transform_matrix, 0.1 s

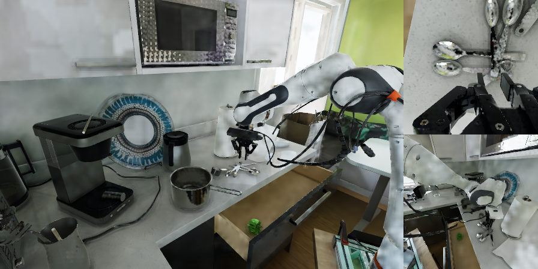R 518 -386 68, 1 -2 -100, 99 -11 1, 29. Camera 327 536 547, 40 -85 -36, -91 -42 0
matrix: 0.114 0.993 0.006 0.518 0.993 -0.114 -0.021 -0.386 -0.020 0.008 -1.000 0.068; gripper: 0.029

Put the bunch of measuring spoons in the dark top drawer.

matrix: 0.139 0.990 0.001 0.531 0.990 -0.139 -0.002 -0.396 -0.002 0.001 -1.000 0.058
